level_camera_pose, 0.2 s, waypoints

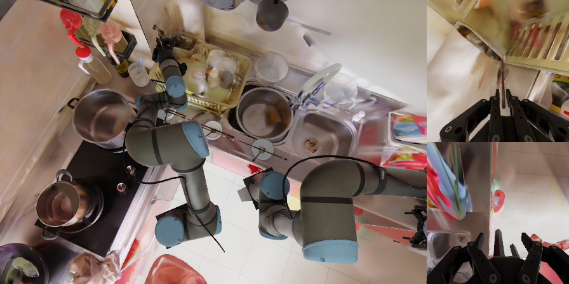R 738 947 -82, -4 100 -2, -31 -3 -95, 88. L -243 913 723, -31 27 91, -78 47 -41, 19. Camera 1171, 0 97 26, 100 0 0
R684737229496600498469497405088 L439728431469527591422547459019

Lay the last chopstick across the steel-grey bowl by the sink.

L439728431469527591421547459000
